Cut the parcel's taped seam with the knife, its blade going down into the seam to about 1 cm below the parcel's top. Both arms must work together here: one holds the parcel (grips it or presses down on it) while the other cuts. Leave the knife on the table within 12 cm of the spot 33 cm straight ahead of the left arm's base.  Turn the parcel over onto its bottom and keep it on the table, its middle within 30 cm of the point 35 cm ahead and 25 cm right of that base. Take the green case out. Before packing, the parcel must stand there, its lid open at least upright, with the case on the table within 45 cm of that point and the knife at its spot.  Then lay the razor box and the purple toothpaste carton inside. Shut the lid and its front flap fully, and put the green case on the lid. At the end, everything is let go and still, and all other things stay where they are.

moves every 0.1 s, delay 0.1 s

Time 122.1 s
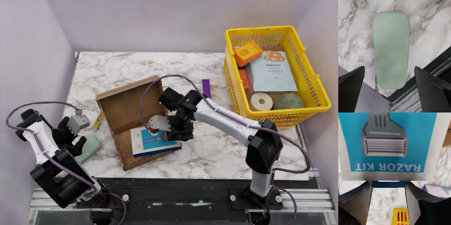C561 R511718343478597496480500598049 L407723334535588531566500425080

R467491507500489502490
R477492501499491502490
R483492500498493502490
R487492500498494502490
R486492502498495503490
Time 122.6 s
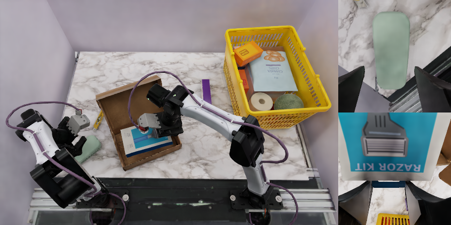C561 R502719349478597495470498596049 L407723334535588531566500425080

R486493502498496503490
R489493501498497503490
R490492501498498503490
R491491501498498503490
R490491502498498503490
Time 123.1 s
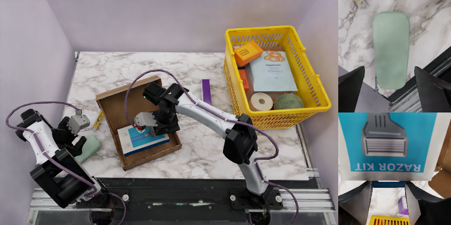C561 R499720352478597495466497594049 L407723334535588531566500425080

R491491501497498503490
R493491498497499503490
R496491495497499503490
R497490494497500503490
R497490493497500503490
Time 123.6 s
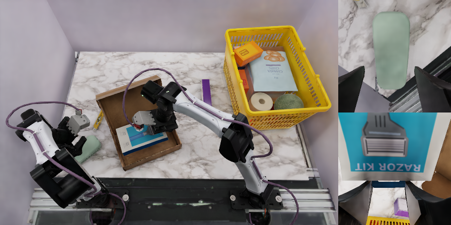C561 R497721354478598495465497594049 L407723334535588531566500425080

R496490493497500503490
R496490494497500503490
R496491496498500503490
R498494497
R500498498
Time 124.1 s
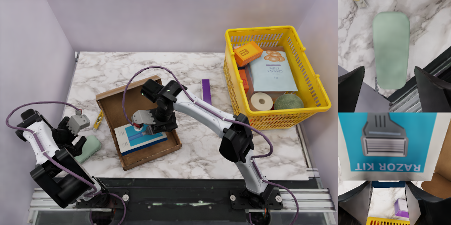C561 R496718352476597493464498593049 L407723334535588531566500425080

hold
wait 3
R500507502501499500490
R501515503501498500490
R501523504501497500490
R502529504501496500490
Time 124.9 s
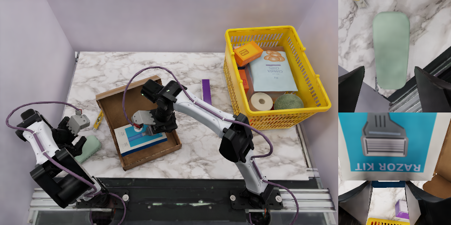C561 R496720352476597491464499593049 L407723334535588531566500425080

R500531505501496501490
R497533505502496502490
R496536505502497503490
R495539504502497503490
R496537503502498503490
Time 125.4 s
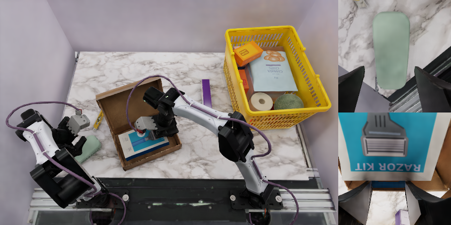C561 R498732352478597490462501592049 L407723334535588531566500425080

R496533502503498503490
R498527498502498502490
R500522494502498502490
R501514491
R503509489
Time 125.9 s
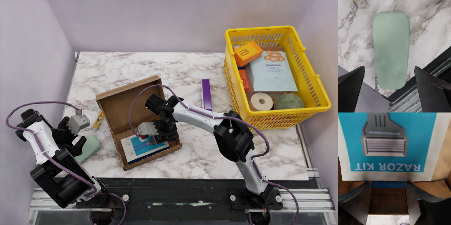C561 R498742351478597490462501592049 L407723334535588531566500425080

R502502490
R503501489
R501500491501499500514
R500500492501499500514
R500500493501499500513
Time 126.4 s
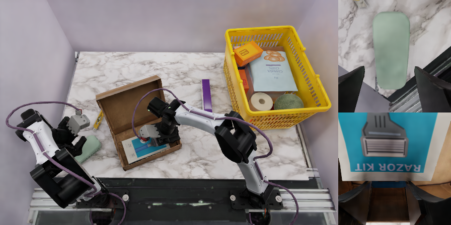C561 R499744350476597491461499592049 L407723334535588531566500425080

R501500493
R501500493
R500500494
R499499497
R500489499
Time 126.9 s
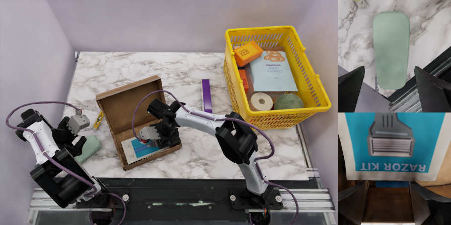C561 R499744348476597491460499592061 L407723334535588531566500425080

R502479501
R502469501
R501461502
R501457503
R502457502
